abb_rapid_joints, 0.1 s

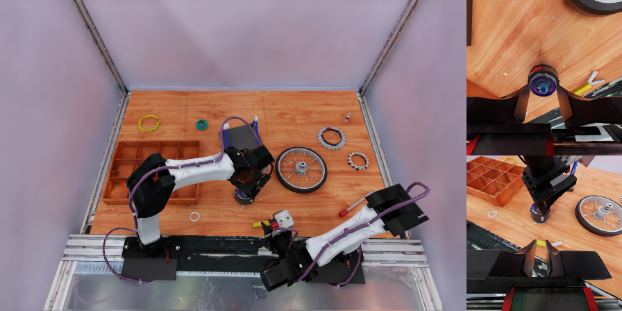R joints 115 75 31 -42 75 84, 67 -82 93, 87 41 -27, 44 -90 2, 22. L joints -59 106 76 -42 -7 -18, 199 -15 61, 26 -21 -94, -64 -76 -1, 62. Camera -181 8 936, 51 3 -86, 2 -100 -2
T_ROB_R: MoveAbsJ [114.6,74.8,30.9,-42.4,74.9,84.4], vmax, fine, tool0;
T_ROB_R: g_MoveTo 21.7;
T_ROB_L: MoveAbsJ [-59.4,105.6,75.7,-41.6,-7.2,-17.9], vmax, fine, tool0;
T_ROB_L: g_MoveTo 62.2;

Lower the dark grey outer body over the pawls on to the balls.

T_ROB_L: MoveAbsJ [-60.3,107.5,77.9,-45.3,-12.2,-33.7], vmax, fine, tool0;
T_ROB_L: g_MoveTo 20.7;
